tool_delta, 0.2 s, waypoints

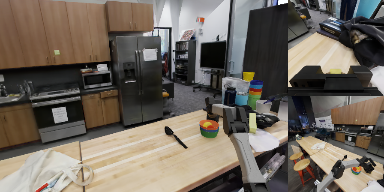R 488 560 1061, 44 58 69, 84 0 -54, 26. Camera 572, -2 29 96, 100 6 0

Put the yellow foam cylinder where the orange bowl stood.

R500502500499500500474
